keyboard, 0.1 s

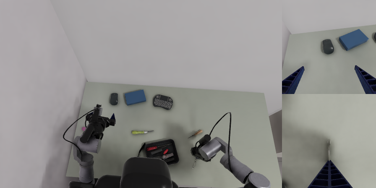R 372 1321 142, 0 100 0, 91 0 -42, 1. L -206 1136 379, 16 58 80, 98 -1 -20, 103. Camera 1336, 1 91 40, 100 -1 0

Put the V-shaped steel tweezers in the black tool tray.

R> d1 r1 w2 x1
